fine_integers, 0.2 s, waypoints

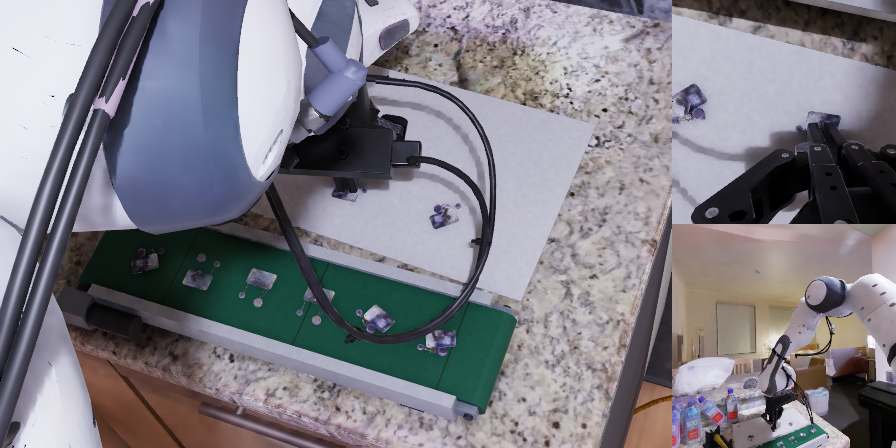R 573 -21 18, 0 0 -100, 9 100 0, 8. Camera 9 -204 863, 51 19 -84, 10 -98 -16
57253,-2057,1765,-1442,-31378,-62,762

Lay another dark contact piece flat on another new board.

57069,-2076,1968,-1414,-31356,-27,15
